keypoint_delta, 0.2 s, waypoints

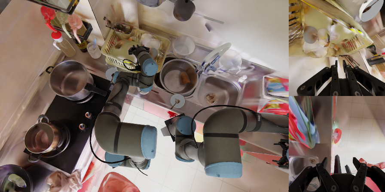R 738 947 -82, -4 100 -2, -31 -3 -95, 88. L -55 907 572, -30 59 75, -96 -18 -24, 21. Camera 1171, 0 97 26, 100 0 0

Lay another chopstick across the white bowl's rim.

R500500500 L479509537478484497479461521
